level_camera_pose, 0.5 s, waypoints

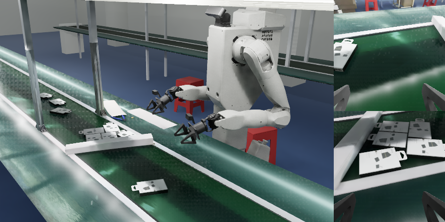R -105 741 2034, -77 47 -43, -47 4 88, 83. L 66 728 1579, -89 34 -30, -33 -2 94, 89. Camera 879, 0 34 94, 100 0 0
R474685759423547457453504588083 L517682645411534470467498594089

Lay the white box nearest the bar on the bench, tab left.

R464686757447565445429502570070
